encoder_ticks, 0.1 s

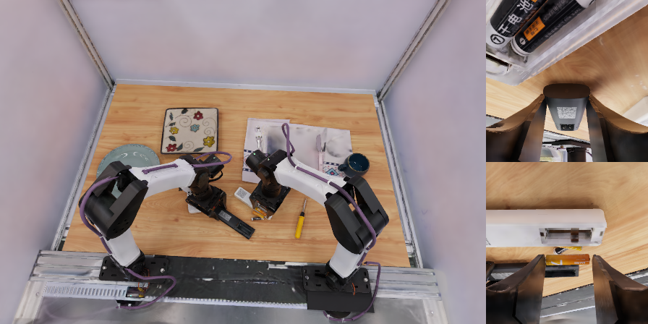R joints 42 103 68 -57 -1 76, 199 -80 48, -2 -2 -100, -55 -83 3, 43. L joints -38 103 57 -43 11 -97, 194 66 14, -11 -16 -98, 85 -52 -1, 39. Camera -106 -17 937, 47 1 -88, 4 -100 1
2529,3216,2826,1401,2037,2912,43,1610,3218,2702,1555,2170,946,39

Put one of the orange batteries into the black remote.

2604,3185,2854,1357,2036,2973,31,1610,3216,2701,1550,2174,947,24
